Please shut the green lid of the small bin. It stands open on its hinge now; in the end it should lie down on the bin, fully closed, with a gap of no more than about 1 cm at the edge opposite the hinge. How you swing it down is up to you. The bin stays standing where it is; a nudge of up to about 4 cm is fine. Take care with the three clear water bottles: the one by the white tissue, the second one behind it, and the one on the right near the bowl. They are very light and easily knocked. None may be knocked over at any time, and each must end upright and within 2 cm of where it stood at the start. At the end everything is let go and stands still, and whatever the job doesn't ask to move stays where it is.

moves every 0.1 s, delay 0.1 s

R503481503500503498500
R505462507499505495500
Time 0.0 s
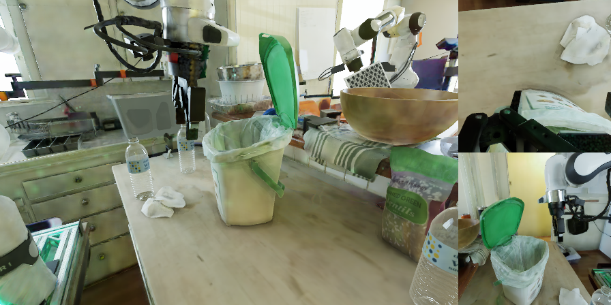C520 R471529363482598508460485590085e366444328

R510442512499507493500
R510429515498509493500
R514424518498509493500
R518426520497510493500
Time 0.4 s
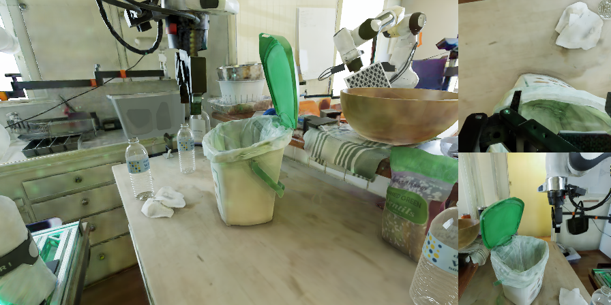C520 R475515367489599509464488593085e365445328

R524430522497510494500
R529435523497510494500
R538440525496510495500
R544444526496510495500
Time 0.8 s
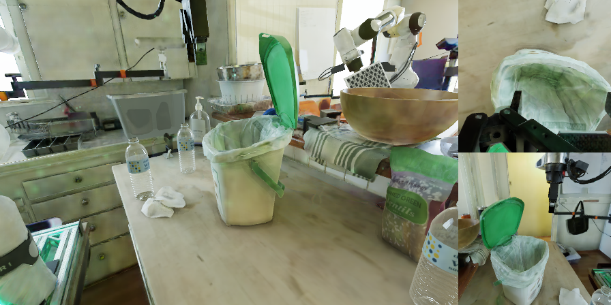C520 R481494374500600510472490595085e367444330

R552450527495510495500
R557454527495510495500
R557464524495509496500
R555472521496509497500
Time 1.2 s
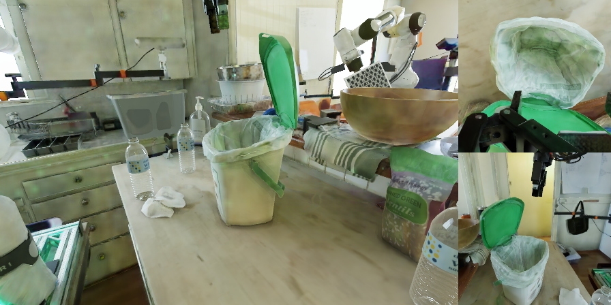C520 R494480382508599508479494598085e378443335

R551477517496508497500
R548482513497508497500
R543486510497507496500
R537489508497507497500
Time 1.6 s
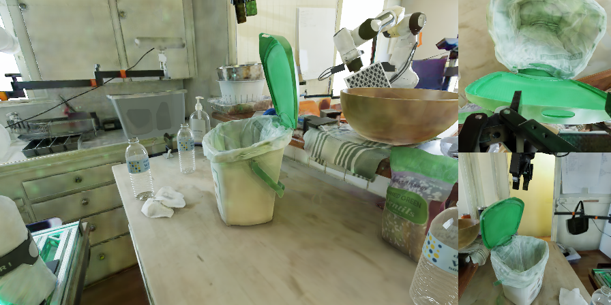C520 R508475387513599506485496599085e391445341

R529490506497506497500
R525492504497506497500
R520493503497505497500
R517494502498505498500
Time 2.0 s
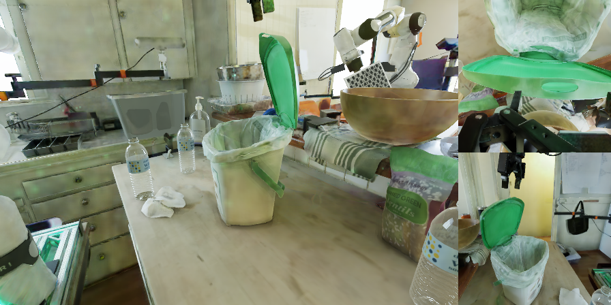C520 R517474388516599504490498599085e399447344

R515494502498504498500
R514495502498504498500
R514495501498504497500
R514496501498504497500
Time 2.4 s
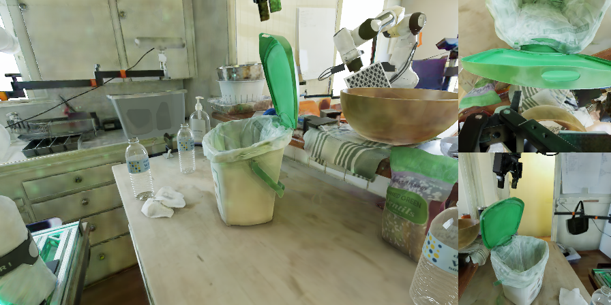C520 R520474389517598503492498600085e402448346

R513496502498504497500
R511495502499503498500
R508495502499502498500
R507495502
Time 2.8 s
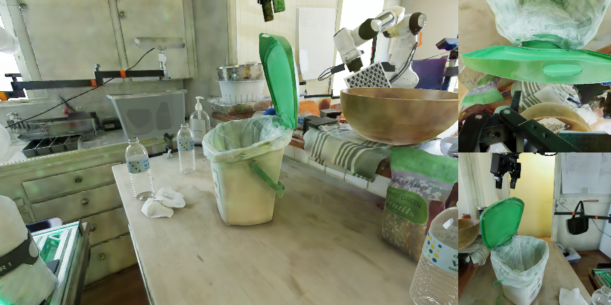C520 R522474389518598502494499600085e403448346

R505495501
R505495501
R504496501
R503498501
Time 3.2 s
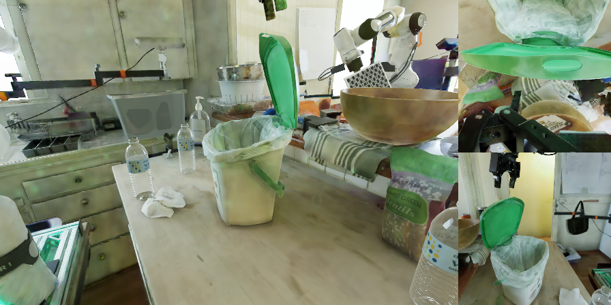C520 R523473389519598502495499600085e404449347

hold
hold
hold
hold
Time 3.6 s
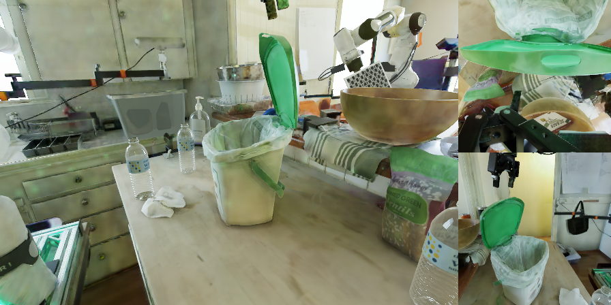C520 R524473389520598501495500600085e405449347

R498500499
R498500499
R498500499
R498500499
R498500499
R498500499
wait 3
R510507500
R521514501
R528525501500501500500
R533534502
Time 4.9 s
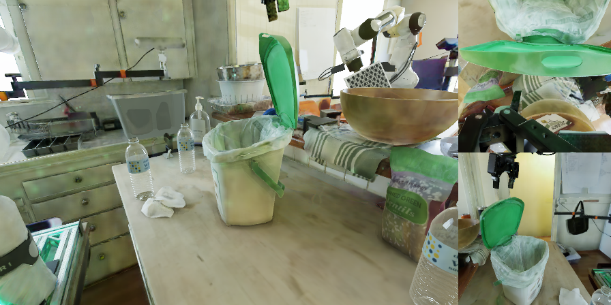C520 R525475389519598500496500600085e406450348

R525539502
R514540501501501498500
R495534499
R480528497
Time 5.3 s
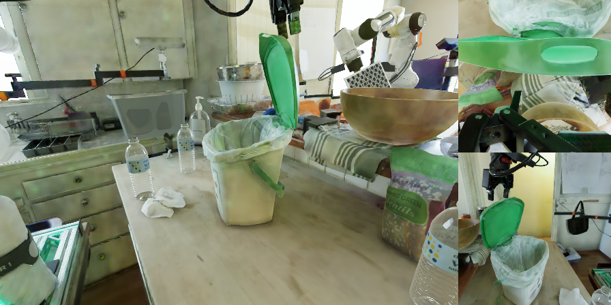C520 R532486390518598500497501600085e409451349

R465517495
R455508496
R449504496
R447503496
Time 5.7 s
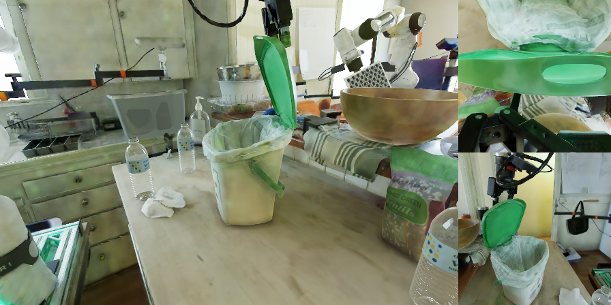C520 R525490390518598500497501600085e402448346

R446501496
R446500496
R459501496
R462493496
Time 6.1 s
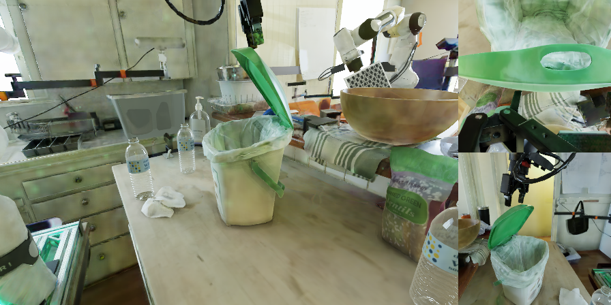C520 R511488390518598500497501600085e389444341

R462486496
R464478497
R465472497
R475481498
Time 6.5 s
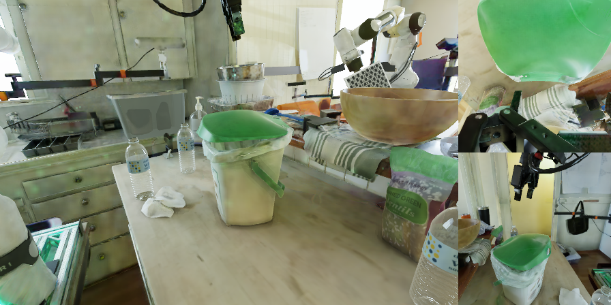C520 R501482389520598501497500600085e381443338

R486491498
R494500499
R498505500
R499506501
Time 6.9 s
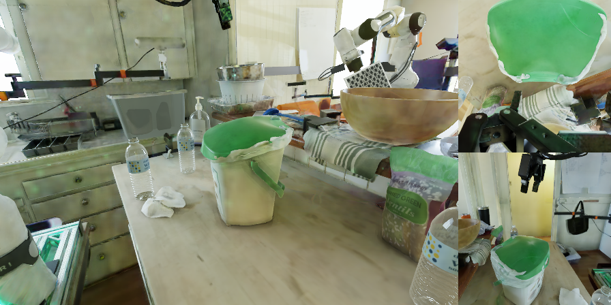C520 R497477388520598501497500600085e377443336

R499506501
R499505501
R500503501
hold
hold
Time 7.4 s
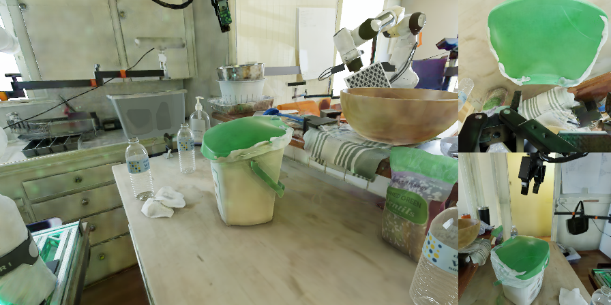C520 R496479389520598500497500600085e377443336

hold
hold
hold
hold
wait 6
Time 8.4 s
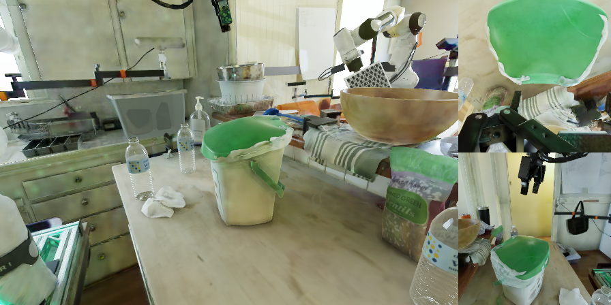C520 R496478389520598500497500600085e377443336

hold
hold
hold
hold
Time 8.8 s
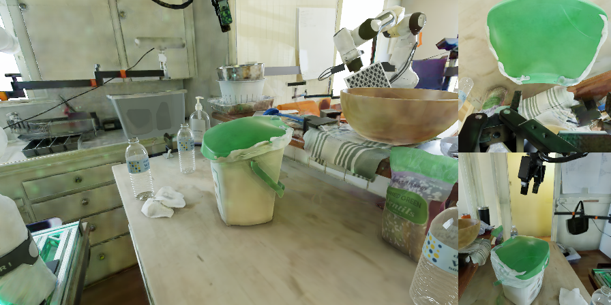C520 R496478389520598500497500600085e377443336

done
